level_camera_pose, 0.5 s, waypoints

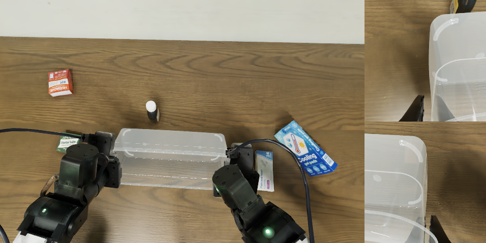R 123 635 106, -4 75 66, 100 4 1, 6. L -186 633 126, 11 79 60, 99 -3 -13, 6. Camera 765, 0 94 34, 100 0 0
R531659276496575566600504501006 L454658282511579560599497487006

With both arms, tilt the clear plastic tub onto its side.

R534655281499539592600501500000 L456655285510545589599498490000
